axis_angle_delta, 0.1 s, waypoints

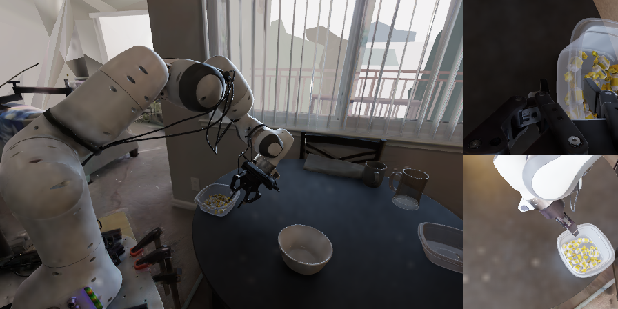R 523 142 48, -61 16 -78, -41 77 48, 41. Camera 75 -506 624, 50 76 -42, 83 -56 -1

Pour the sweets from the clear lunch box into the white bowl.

position: -0.6 0.1 -0.7; rotation: 0.19 -0.97 -0.16 1.6; gripper: 4.2
